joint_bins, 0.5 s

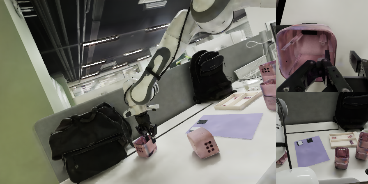R joints 18 53 22 -79 -21 130 -73, 609 413 78, 2 1 -100, -89 -45 -2, 36. Camera -83 600 399, 95 -30 -7, -31 -88 -36

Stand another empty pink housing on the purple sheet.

128 128 128 127 127 129 129 67
